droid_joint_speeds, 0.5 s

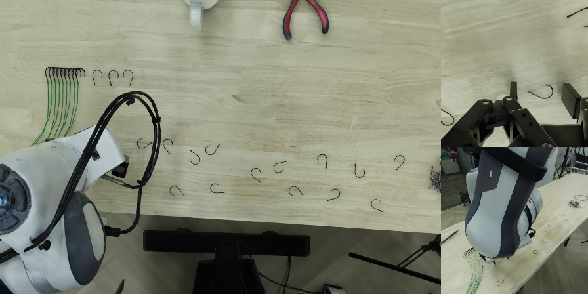R joints 29 43 -5 -117 9 159 32, 524 221 15, -1 0 -100, 27 96 0, 54. Camera 645 -10 751, -15 2 -99, 1 -100 -2

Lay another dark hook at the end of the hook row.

[-0.02, 0.00, 0.02, 0.00, -0.03, 0.00, 0.02, 0.39]
